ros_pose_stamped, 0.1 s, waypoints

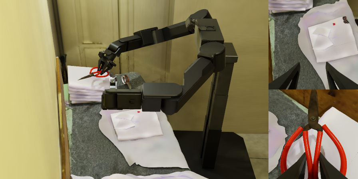R 706 -52 160, 51 55 -66, 79 -60 11, 24. L 587 354 227, 3 -59 -81, -100 -5 -1, 49. Base. Camera 429 1638 1251, 4 -81 -58, -100 -4 0
right_pose: {position: {x: 0.7064, y: -0.0517, z: 0.1595}, orientation: {x: -0.805, y: -0.425, z: -0.391, w: 0.137}}
right_gripper: {position: 0.0245}
left_pose: {position: {x: 0.5867, y: 0.3540, z: 0.2269}, orientation: {x: 0.687, y: -0.658, z: 0.226, w: 0.210}}
left_gripper: {position: 0.0489}
base: {forward: 0.0000, left: 0.0000, turn_left: 0.000}

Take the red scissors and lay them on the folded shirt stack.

right_pose: {position: {x: 0.7390, y: -0.1104, z: 0.1295}, orientation: {x: -0.816, y: -0.399, z: -0.398, w: 0.128}}
right_gripper: {position: 0.0000}
left_pose: {position: {x: 0.5885, y: 0.3581, z: 0.2289}, orientation: {x: 0.687, y: -0.658, z: 0.226, w: 0.210}}
left_gripper: {position: 0.0495}
base: {forward: 0.0000, left: 0.0000, turn_left: 0.001}
